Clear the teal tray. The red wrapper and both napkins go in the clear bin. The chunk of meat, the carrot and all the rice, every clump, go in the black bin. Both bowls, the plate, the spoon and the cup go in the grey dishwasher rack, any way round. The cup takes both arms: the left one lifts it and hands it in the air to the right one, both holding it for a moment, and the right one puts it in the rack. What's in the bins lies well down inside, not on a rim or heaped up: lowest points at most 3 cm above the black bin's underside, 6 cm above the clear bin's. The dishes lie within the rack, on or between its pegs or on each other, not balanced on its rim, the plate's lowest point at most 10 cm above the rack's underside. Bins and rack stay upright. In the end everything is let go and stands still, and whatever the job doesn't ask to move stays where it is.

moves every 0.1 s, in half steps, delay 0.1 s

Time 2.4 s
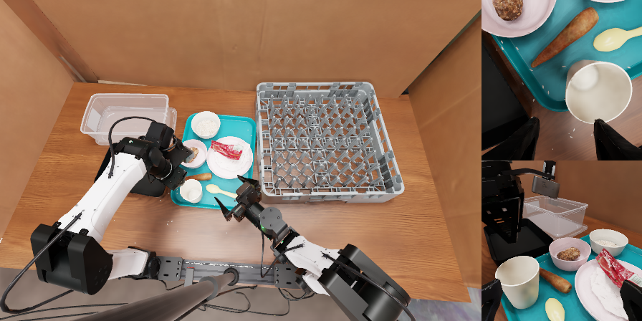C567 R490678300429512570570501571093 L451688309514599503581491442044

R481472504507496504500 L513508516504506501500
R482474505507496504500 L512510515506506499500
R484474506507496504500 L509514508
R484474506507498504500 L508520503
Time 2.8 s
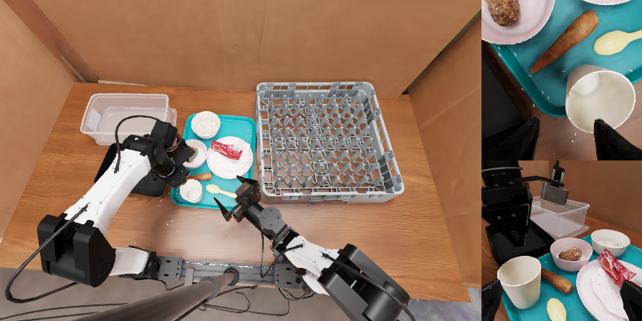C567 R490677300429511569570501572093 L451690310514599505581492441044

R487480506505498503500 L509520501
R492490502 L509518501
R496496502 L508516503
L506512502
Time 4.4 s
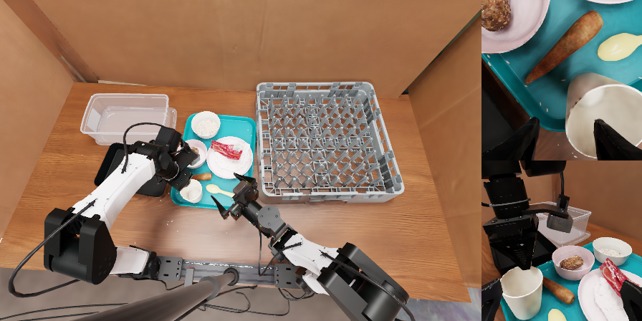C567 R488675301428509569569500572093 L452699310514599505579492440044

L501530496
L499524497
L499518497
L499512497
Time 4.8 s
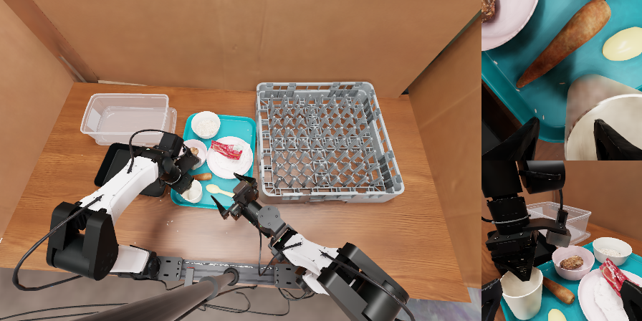C567 R488675301428509569569500572093 L453703309514599505579492439044

L499506497499498502493
L500502500500498500493
L500502500500498500493
hold
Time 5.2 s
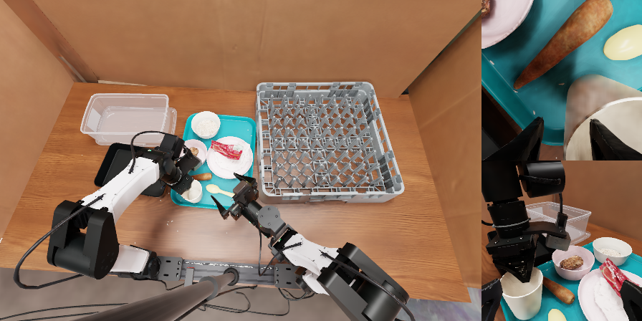C567 R488675301428509569569500572093 L453704309514599505579492439036

L498502499500498500495
hold
L500502500500498500495
hold
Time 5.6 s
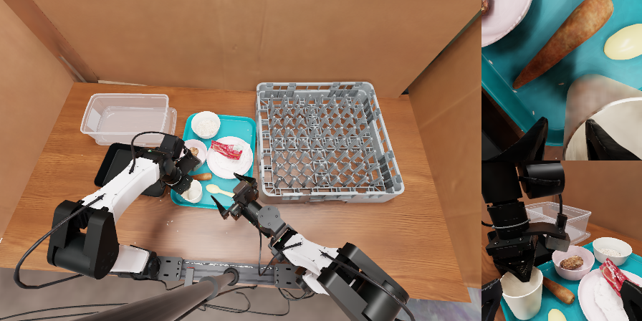C567 R488675301428509569569500572093 L453705309514599505579492439030

L499500502500498500471
L500502500500498500472
L500502500500498500493
hold
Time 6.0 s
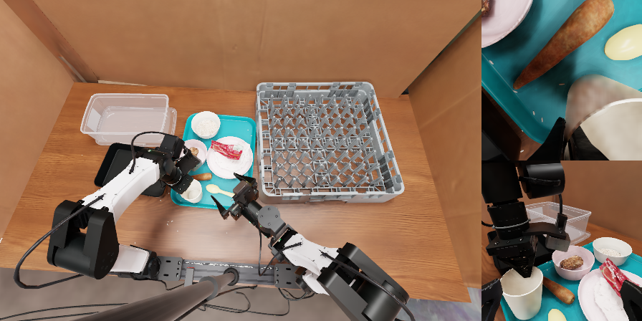C567 R488675301428509569569500572093 L453705309514599505579492440006

hold
hold
L502478501
L502456501
L522416514498500496496
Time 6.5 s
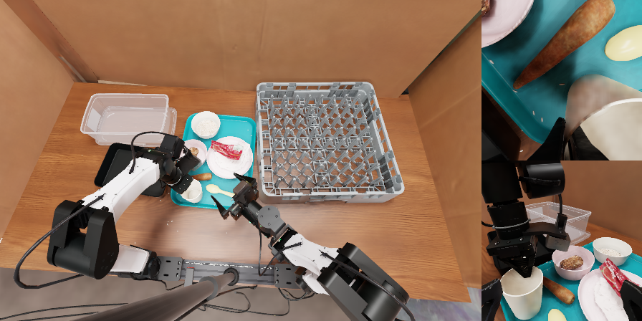C567 R488675301428509569569500572093 L452704308513599503580491441006

L542378530499502490496
L571364552500500481496
L588370558495498475496
L583398545490498475496
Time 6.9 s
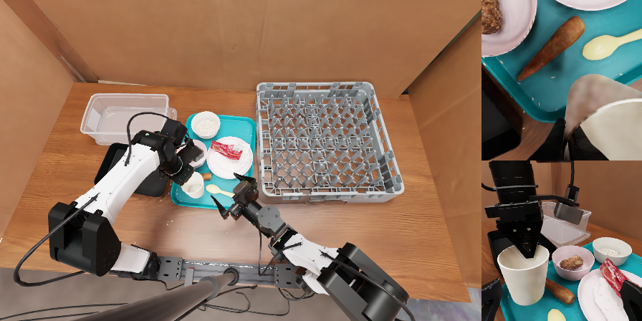C567 R488675301428509569569500572093 L459686312516599497579485440006

L574416537492498476496
L549442520496498481496
L533460512500498486496
L518472505501500491496
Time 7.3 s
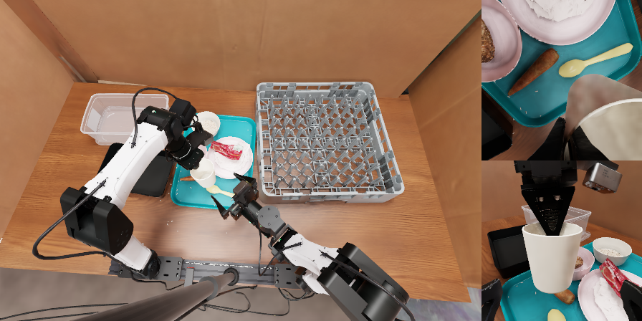C567 R488675301428509569569500572093 L467678316523597493578477442006

L514476504502500494496
L514478504502500494496
L511478505503500492496
L509482504502502494496
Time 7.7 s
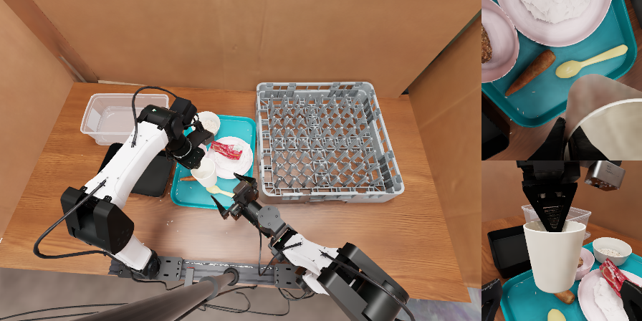C567 R488675301428509569569500572093 L468677317524597494578476442006

L506488502
L503492502
hold
hold
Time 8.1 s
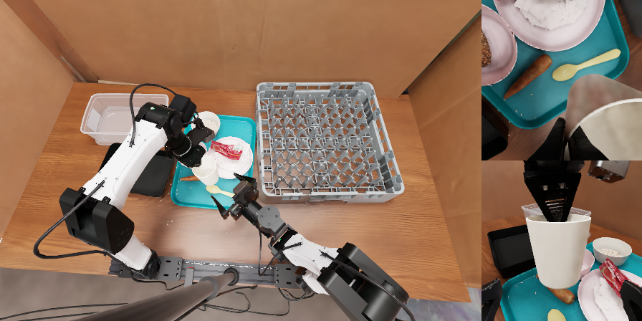C567 R488675301428509569569500572093 L469675317526596494578475442006

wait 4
R478498519
R460496536
R453496543
R470496528
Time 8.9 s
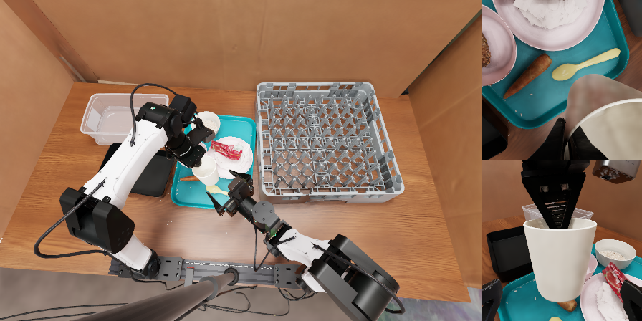C567 R482675305427509568568500573093 L469675317526596494578475442006

R477500523
R478500522
R477500523
R482500520
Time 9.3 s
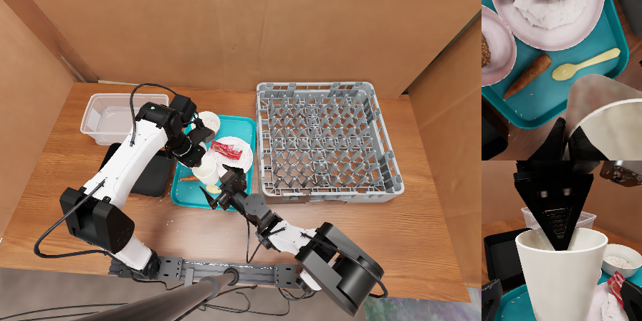C567 R478675309427509567568500574093 L469675317526596494577475442006

R490502515
R493502514
R493502514
R490500515
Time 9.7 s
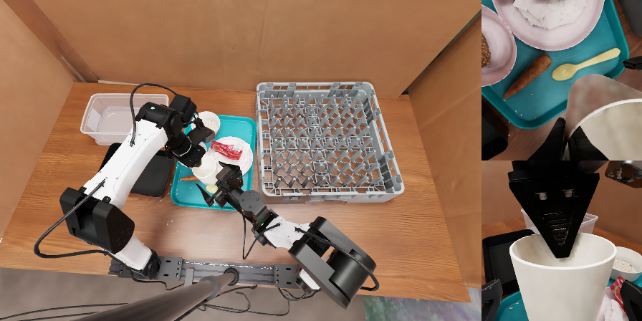C567 R476675311426509567567500574093 L469675317526596494577475442006

R490502515
R494502513
R498502511
R500502507500504500460
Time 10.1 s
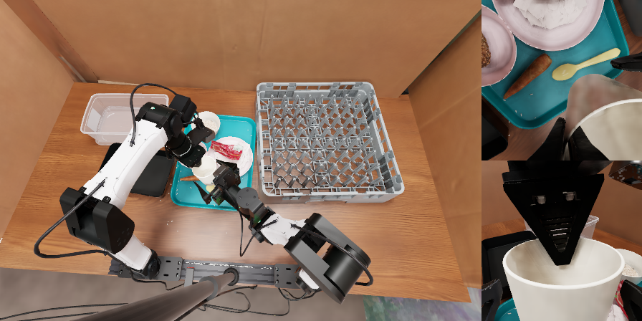C567 R474675312426509567567500574093 L469675317526596494577475442006

R501504506500504500460
R501504506500504500481
R502504504498502499482
R502504504498502499482
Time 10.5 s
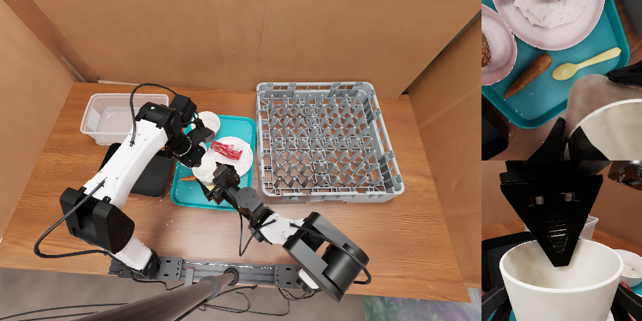C567 R474675312427508567568500574071 L469675317526596494577475442006

R502502504
R502502504
R502502504
R502502504
R502502504
R502502504
R502502504
R503502502
R503502502
R503502502
R503502502
hold
L501500498501500498533
L501502498501500498533
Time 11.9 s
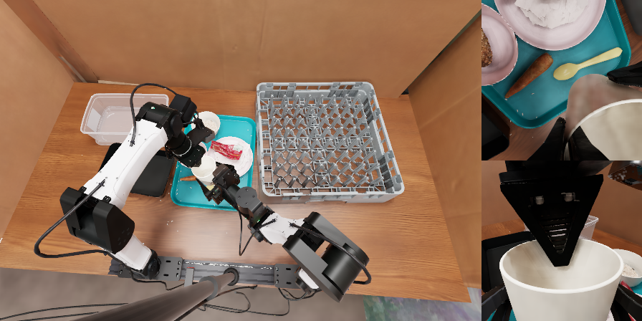C567 R474675313427509568568500573071 L469675317526596494577475442017

L498502496500500500520
R498496496 L495504497
R498496496 L494504498
R498496496 L494504498
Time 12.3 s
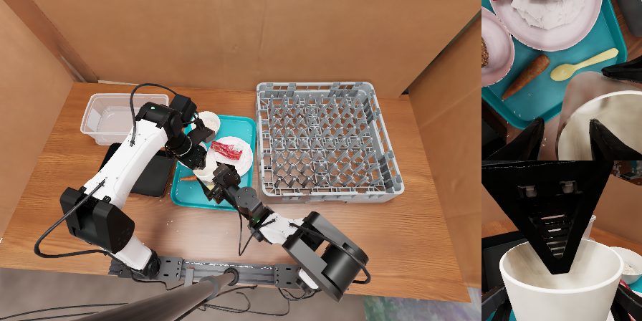C567 R474676313428510569569500572071 L469675317527596493577474442037

R507496500498500499490 L494504498
R517494504497502498490 L494502498
R542486513491506496490 L492472504
R564470523487508498490 L489440509
R572460526487510501490 L491414518
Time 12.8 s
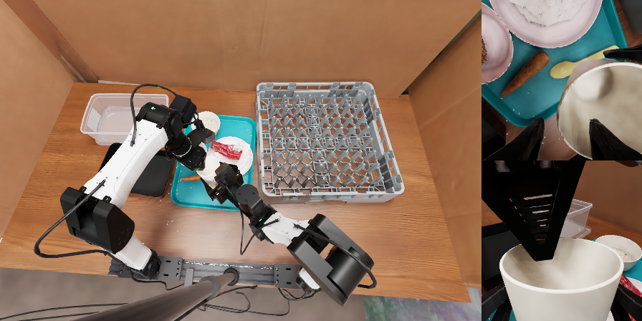C567 R480678315431520570571502570071 L469672315526596491577474442037

R572460528487510501490 L503438531508510498500
R567464525486508500490 L511476541508522498500
R564458526487508501490 L519514544508536498508
R562452526490506501490 L526532544509544497508
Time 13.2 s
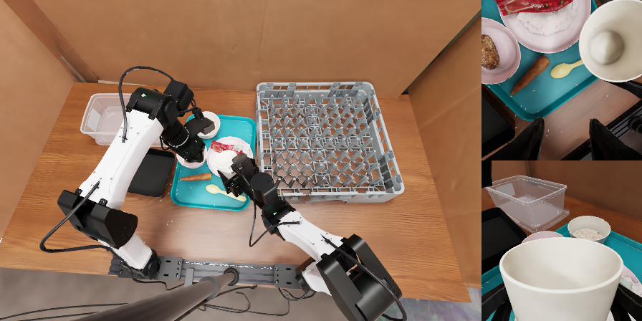C567 R494678320440533573578506562071 L470665319527596494572476436041

R561452528490506501490 L532536543512552496509
R561456528490506501490 L539534547516554494505
R562458526491506499490 L544534546517556492507
R562460526491504496490 L548536544515558491505
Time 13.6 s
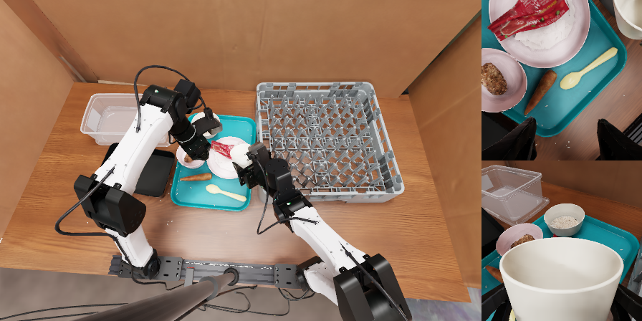C567 R507676325448544573584512553071 L473672326526596493555479419052

R562460526492504494490 L548536544515560491508
R562460529493504496490 L550536545515560491506
R562464529493502496490 L551536543517560489507
R562470529492502494490 L552536541517560489505
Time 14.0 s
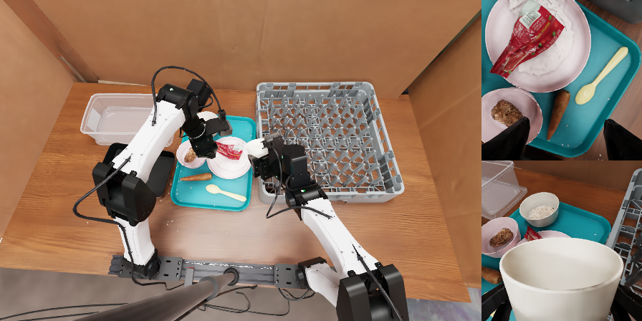C567 R520674330455554571588514545071 L479678332527596492531483406062

R561480531488502492490 L552538541515560488507
R561488531487502491490 L553540542515560488505
R563490532487504491490 L553542542515560488508
R566490531489504491490 L553542540517560489506
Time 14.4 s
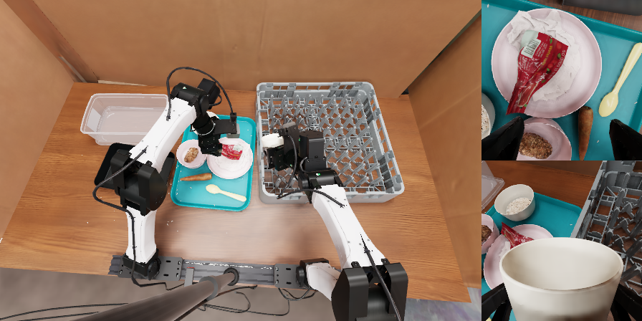C567 R532673334463565566592515537071 L484685338528595490503489401071

R567488532489504491490 L548544536514556490506
R567490532487504491490 L546548533514552490500
R571490535485504490490 L537560527508536491500
R572492536485504490490 L532568521504524493500
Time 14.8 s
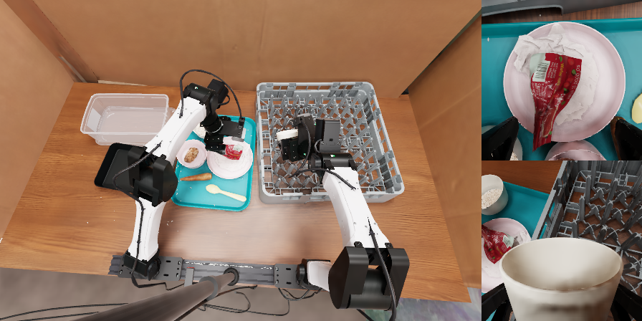C567 R545674339470574560595515529071 L489693344529595490480496402077

R557492530491502492490 L524556511501514496500
R559494530492502490490 L517542497497508498500
R567496530486504488490 L512532489494506498500
R582496535484508487490 L512526489493506500500
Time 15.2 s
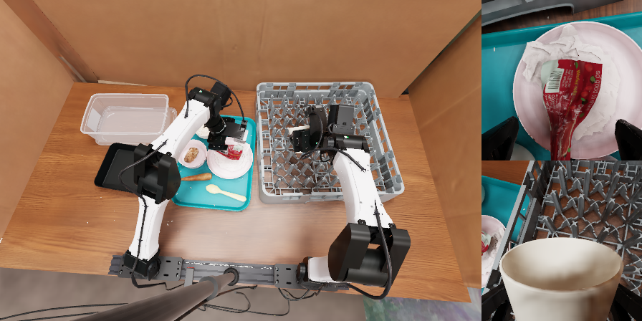C567 R555673343476581553596514523071 L491697346530595492476499403077

R565496529491506489490 L511520491494506498500
R563498527489506488490 L512518493494506498500
R568498528484506487490 L512518493494504498500
R584500536483510486490 L511516495494504498500
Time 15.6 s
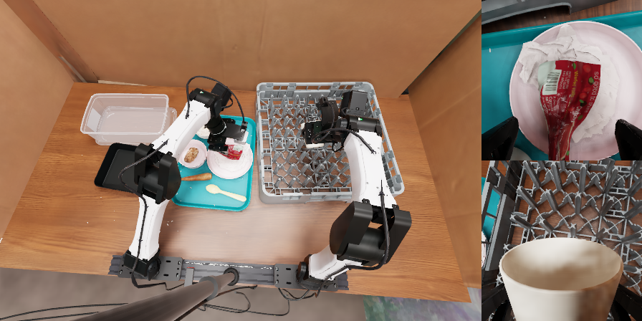C567 R566673348482587546598511516071 L491699346530595491475498403077

R569502526488508490490 L508506498
R569504526486508488490 L506496502
R572502526483506489490 L502490504
R582502535483508486490 L501492503
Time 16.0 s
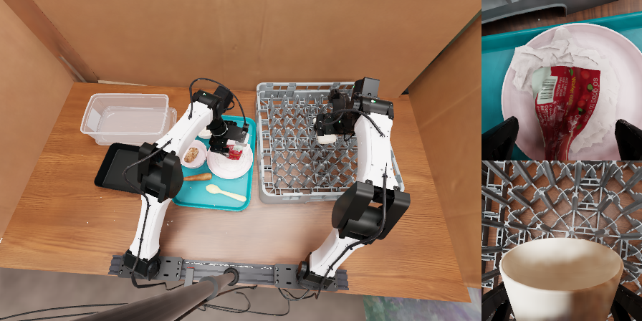C567 R577673353489592537599508509071 L493700345531595489474497404077

R570506525486506488490 L502494501
R561514521489506488490 L500498500
R551518517489504491490
R548520518489504491490
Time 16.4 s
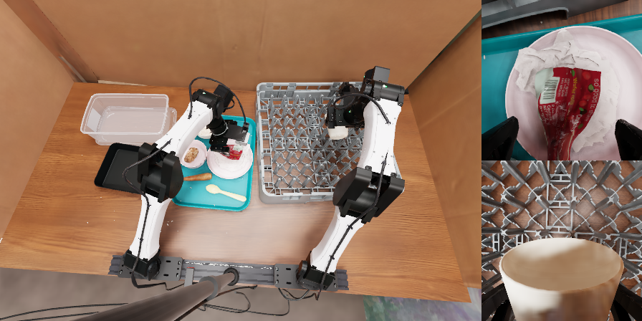C567 R587674357496595530600504503071 L493700345531594489474497404077

R544524513490504493490
R531518508494502494490
R519520503
R510518499
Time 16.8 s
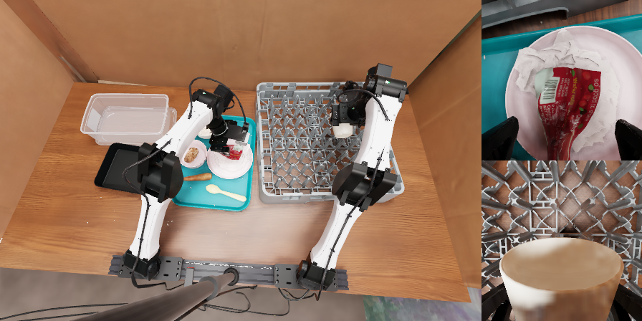C567 R591677359499596527600501501071 L493700345531594489474497404077

R508524496
R505520489
R504510491
R505500489
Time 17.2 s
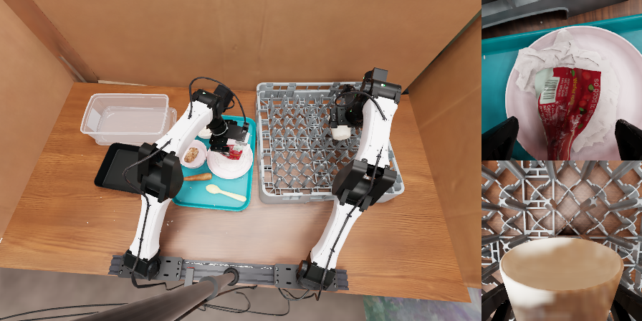C567 R592685360498597524600502501071 L493700345531594489474497404077

R504490491
R504480491
R504474491
R504472491
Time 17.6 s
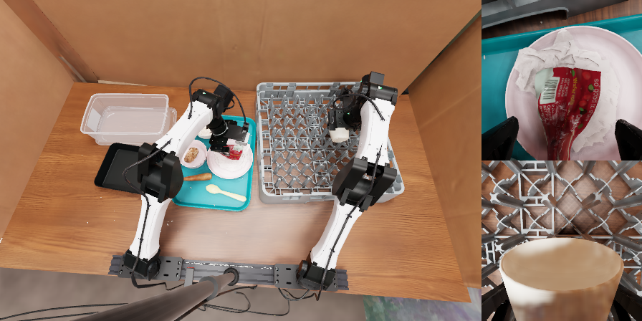C567 R592687359498597524600502500071 L493700345531594489474497404077

R504472491
R504472491
R506474492
R504476493
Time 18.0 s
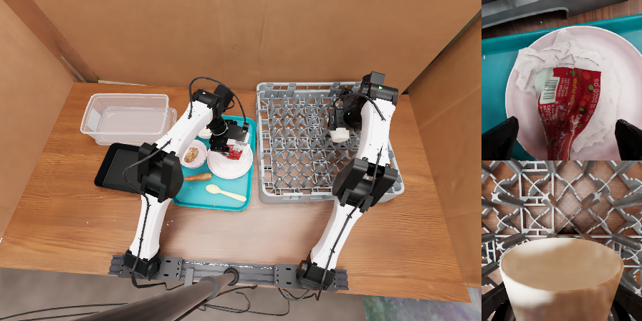C567 R592685359498597525600501501071 L493700345531594489474497404077

R502486497
hold
R498506499
R498506499
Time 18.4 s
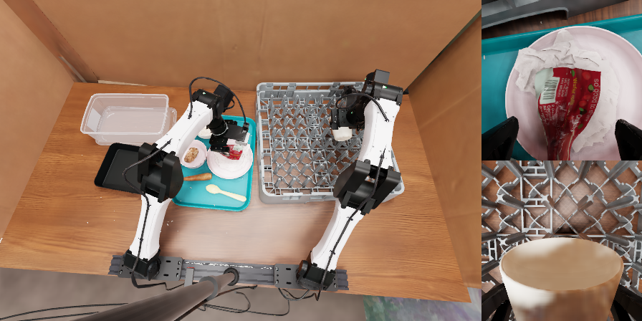C567 R593683358499597526600501501071 L493700345531594489474497404077

R500504500
hold
hold
R507514504500500500507 L501518498508504506500
